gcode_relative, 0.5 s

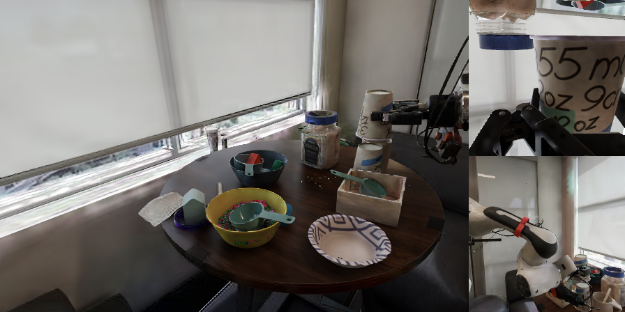R 563 -120 209, 95 29 -8, -29 96 -1, 74. Camera 300 616 401, 68 -62 -38, -69 -72 -7

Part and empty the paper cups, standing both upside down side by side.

G91 G1 X0.3 Y0.0 Z-0.7 A-0.1 B0.1 C0.0 S73.9
